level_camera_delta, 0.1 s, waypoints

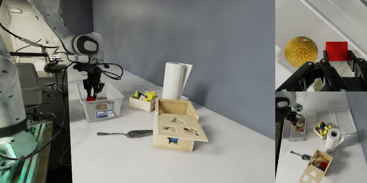R -251 291 770, -12 98 -14, -91 -5 41, 38. Camera 351, 1 31 95, 100 -4 0

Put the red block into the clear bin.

R500512503501502498462
